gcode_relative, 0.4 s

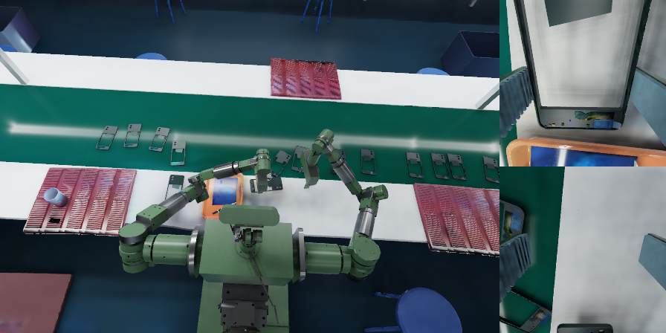R 443 -269 53, 0 0 -100, -99 -17 0, 86. L 403 -43 37, -1 0 -100, -98 -18 1, 74. Camera -193 2 1247, 50 1 -87, 5 -100 2

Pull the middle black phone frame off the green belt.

T1 G91 G1 X0.0 Y0.0 Z0.0 A0.0 B0.0 C0.0 S85.3
T2 G91 G1 X-1.8 Y-2.4 Z-17.9 A0.0 B0.0 C0.0 S57.7
